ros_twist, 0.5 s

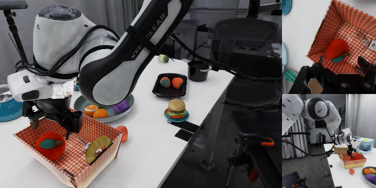R 774 15 103, 36 -11 -93, -93 -4 -35, 88. Camera 464 398 458, 12 -86 -49, -99 -13 -3

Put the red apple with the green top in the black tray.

twist: {linear: {x: 0.027, y: -0.007, z: -0.067}, angular: {x: 0.00, y: 0.00, z: 0.03}}
gripper: {position: 0.088}
